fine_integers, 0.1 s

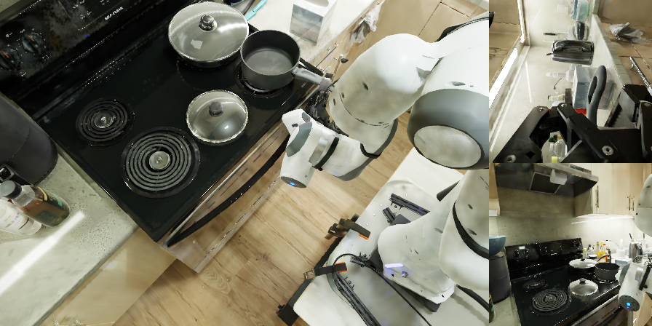R 450 -219 94, 33 -94 -4, -10 0 -100, 61. Camera 243 397 866, 27 -31 -91, -76 -65 0
45009,-21855,9390,-4589,20969,-20514,6061

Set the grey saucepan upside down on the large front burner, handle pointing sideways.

45165,-21935,9816,-4343,20624,-20524,6027
